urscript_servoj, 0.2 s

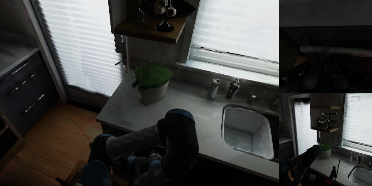R joints -249 -34 151 -206 -43 -78, 391 -144 -107, 68 27 -68, 22 -96 -16, 5. Camera -204 -311 1029, 65 30 -70, 42 -91 0
servoj([-4.3486, -0.5952, 2.6340, -3.6041, -0.7475, -1.3686])
rq_move(241)

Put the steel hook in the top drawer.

servoj([-4.4315, -0.7405, 2.7040, -3.4455, -0.7596, -1.4884])
rq_move(255)
